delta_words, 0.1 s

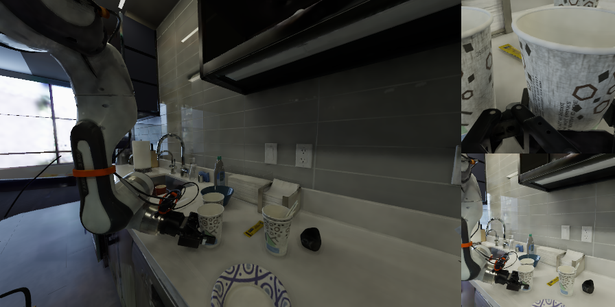R -55 307 454, 96 28 5, 5 1 -100, 71. Camera 340, 0 10 100, 100 0 0

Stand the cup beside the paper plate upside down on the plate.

R left 2 up 6 away 1 tipright 1 close 1
